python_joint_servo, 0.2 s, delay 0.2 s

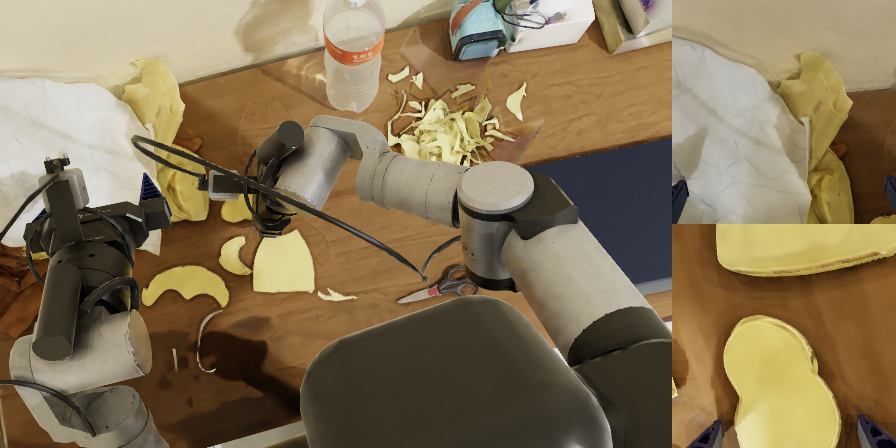R joints -63 -10 71 -44 -71 43 -117, 419 60 12, 15 41 -90, 94 -34 0, 69. L joints -8 8 8 -137 15 83 93, 439 226 278, 80 -11 -59, -14 -99 0, 103. Camera 141 19 1183, 17 -6 -98, -33 -94 0
right.servo_j([-1.106, -0.181, 1.242, -0.764, -1.246, 0.750, -2.041])
right.gripper.move(0.069)
left.servo_j([-0.133, 0.147, 0.145, -2.385, 0.259, 1.453, 1.626])
left.gripper.move(0.103)

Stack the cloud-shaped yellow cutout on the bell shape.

right.servo_j([-1.106, -0.188, 1.243, -0.780, -1.242, 0.751, -2.026])
right.gripper.move(0.070)
